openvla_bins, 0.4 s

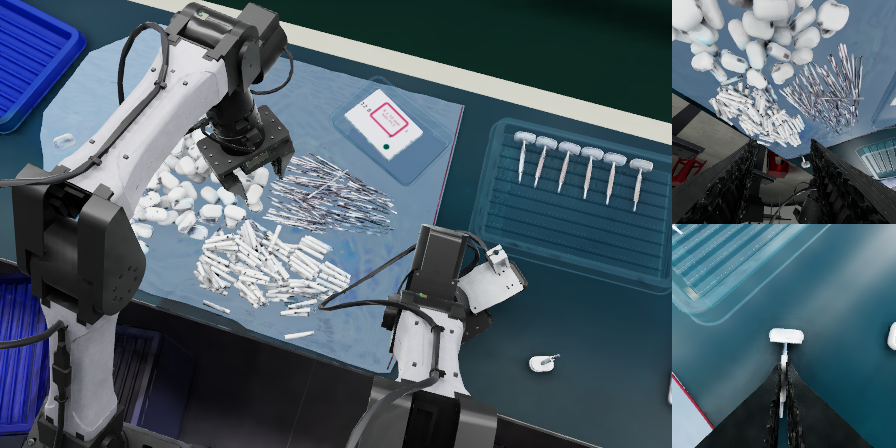R 194 108 897, 52 4 86, 45 83 -31, 7. L -102 -57 841, 13 54 83, 83 -51 20, 55. Camera 890, 0 -36 -93

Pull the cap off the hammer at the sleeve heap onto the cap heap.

132 120 114 129 128 128 0 131 129 128 127 128 126 147
